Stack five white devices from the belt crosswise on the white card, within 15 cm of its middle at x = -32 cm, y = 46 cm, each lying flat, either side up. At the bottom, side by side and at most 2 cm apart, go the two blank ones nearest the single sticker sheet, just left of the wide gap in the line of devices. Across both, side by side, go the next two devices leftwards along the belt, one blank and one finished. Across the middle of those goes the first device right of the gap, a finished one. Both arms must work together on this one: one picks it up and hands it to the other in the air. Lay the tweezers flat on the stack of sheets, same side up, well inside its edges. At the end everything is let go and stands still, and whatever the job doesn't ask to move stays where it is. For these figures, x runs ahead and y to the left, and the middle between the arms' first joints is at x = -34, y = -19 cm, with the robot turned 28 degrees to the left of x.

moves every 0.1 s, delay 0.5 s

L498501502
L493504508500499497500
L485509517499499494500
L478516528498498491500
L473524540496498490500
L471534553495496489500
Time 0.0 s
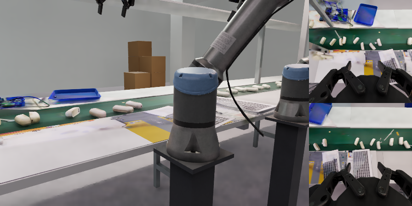C512 R607470567474589537581499559087 L458468462473589538582500558087

L473545565494496489500
L478557576493495489500
L487569585491496489500
L498580592489496490500
L511589594489496492500
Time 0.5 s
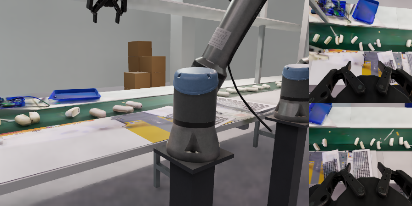C512 R607470567474589537581499559087 L449476476484593533579492560087

L523595591489495495500
L534597584489495497500
L541594574489496498500
L544587562490497499500
L541575548492498500500
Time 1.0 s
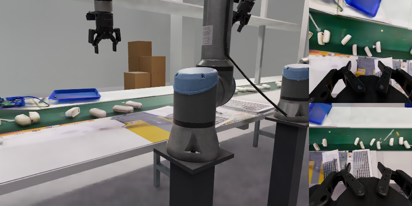C512 R607470567474589537581499559087 L445508514498598519573489567087

L534558534495498501500
L522536520497499501500
L510516508
L502504502
hold
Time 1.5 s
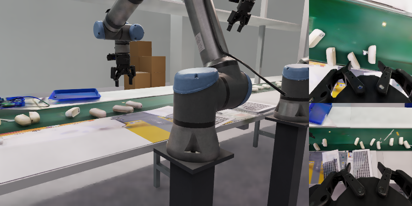C512 R607470567474589537581499559087 L463549546501600502569498573087

hold
hold
L500506501500500500474
L501511500500500500474
L502515500500500500476
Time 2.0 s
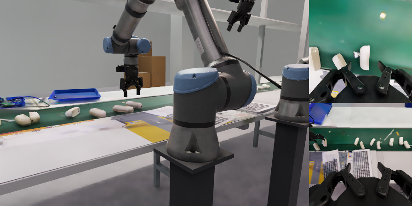C512 R607470567474589537581499559087 L468558551500600500568500573087

L503515500500500499493
L502515500
L502516500
L500516500
L500516500
L500512500
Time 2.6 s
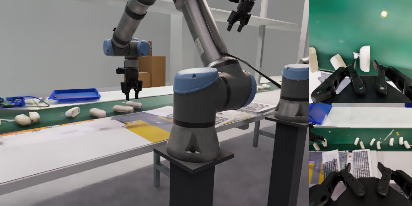C512 R607470567474589537581499559087 L469562551500600500568500573061

L500509499
L500505500500500500460
L500502500500500500460
L500500500500500500460
L500500500500500500460
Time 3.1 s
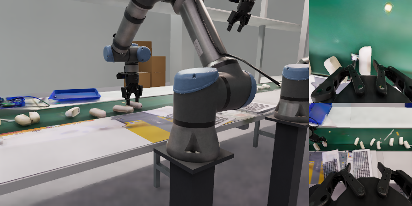C512 R607470567474589537581499559087 L469569551500600500568500573061

L500500500500500500461
L500500500500500500461
L500494500500500500461
L500488500
L500483500
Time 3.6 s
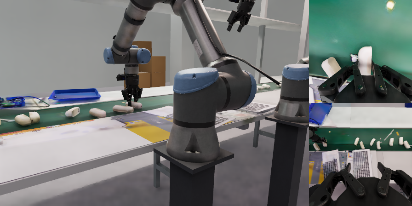C512 R607470567474589537581499559087 L469570551500600500568500573039

L499482501
L499482501
L499482501
L500482500
L500482500
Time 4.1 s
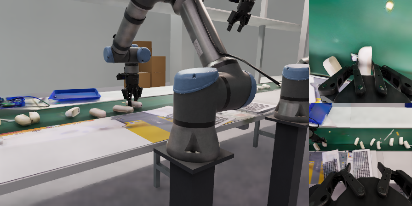C512 R607470567474589537581499559087 L469567551501600500568500573039

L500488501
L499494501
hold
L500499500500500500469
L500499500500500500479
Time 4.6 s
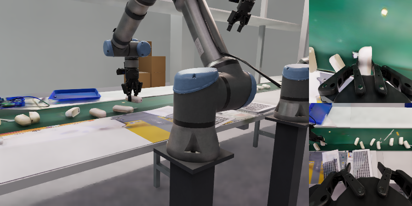C512 R607470567474589537581499559087 L469560551501600500568500573039

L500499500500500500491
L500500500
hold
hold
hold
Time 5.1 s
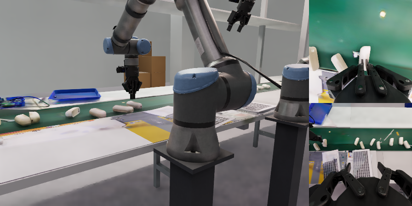C512 R607470567474589537581499559087 L469559551501600500568500573000

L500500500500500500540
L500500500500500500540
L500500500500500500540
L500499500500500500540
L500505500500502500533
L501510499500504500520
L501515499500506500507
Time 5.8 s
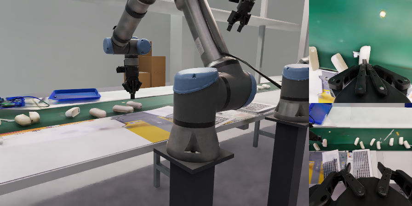C512 R607470567474589537581499559087 L469559551501600500568500573015

L502516499500506500500
L501516499500506500500
L501516499499505500500
L501517499499503500500
L501516500
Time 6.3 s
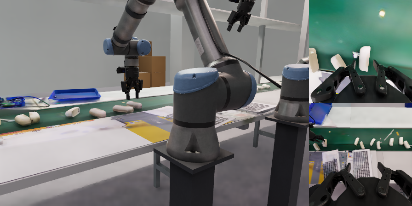C512 R607470567474589537581499559087 L469561551500600500571500571061

L501513500
L501511499
L501507499500500500460
L501504499500500500460
L500502499500500500460
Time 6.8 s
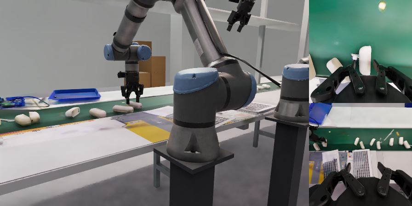C512 R607470567474589537581499559087 L469567551500600500575500566061

L500502500499500500460
L500501500499500500461
L500501500500500500461
L501495500500500499461
L501489500
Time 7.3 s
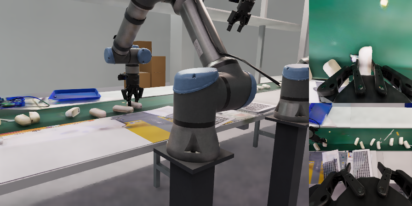C512 R607470567474589537581499559087 L469570551500600500575500566039

L500484500
L498482500
L498482501
L499482500
L499482501
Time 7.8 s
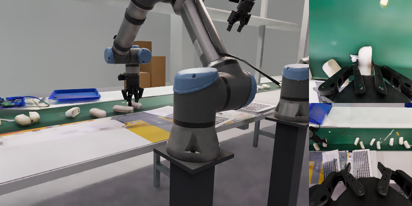C512 R607470567474589537581499559087 L470569551501600499575500566039

L499482501
L499488501
L499494500
hold
hold
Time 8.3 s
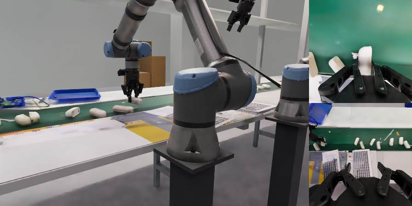C512 R607470567474589537581499559087 L470562550501600499575500566039

hold
L495499497
L482498486
L465498469500501500490
L448497451500502500490
L437497434
L430497418500502500490
